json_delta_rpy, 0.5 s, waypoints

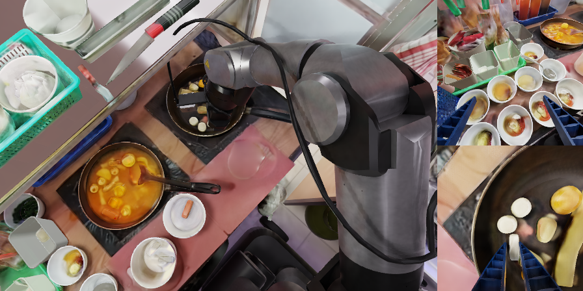R 424 -323 19, 5 23 -97, 76 -64 -12, 18. L 244 403 179, 73 -34 -59, -42 -91 0, 101. Camera 245 -159 721, 16 -17 -97, -72 -69 0

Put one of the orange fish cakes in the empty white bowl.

{"right": {"position": {"x": -4.4, "y": -17.4, "z": 37.8}, "rotation": {"roll": -2.9, "pitch": 2.1, "yaw": -7.9}, "grip": 0.36}}
